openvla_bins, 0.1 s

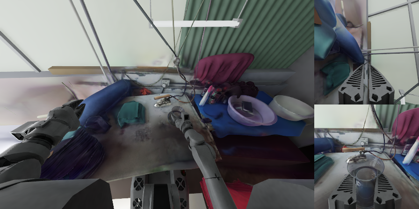R 176 88 776, -8 -33 94, 100 -7 7, 82. L -387 -6 449, -24 -48 84, 0 -87 -49, 17. Base. Head 0 47. Camera 754, 0 -67 -74

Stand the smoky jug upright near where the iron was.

128 129 130 128 128 128 160 128 128 128 128 128 128 37 128 128 128 128 128
